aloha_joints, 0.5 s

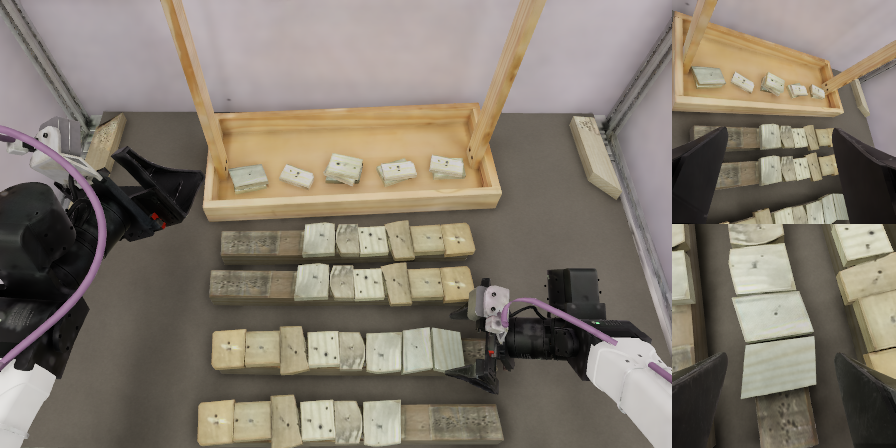R joints 0 73 32 -26 -62 -68, 228 -170 92, 17 88 -43, 98 -18 3, 87. L joints -4 59 57 -9 14 -33, 355 225 336, 93 -30 -20, -13 -81 57, 88. Camera -20 6 875, 51 1 -86, 1 -100 -1
[-0.065, 1.022, 1.002, -0.165, 0.238, -0.577, 1.00, -0.007, 1.282, 0.554, -0.447, -1.079, -1.195, 0.99]

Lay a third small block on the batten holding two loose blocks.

[-0.065, 1.022, 1.002, -0.165, 0.238, -0.577, 1.00, 0.029, 1.274, 0.660, -0.234, -0.904, -0.747, 0.99]
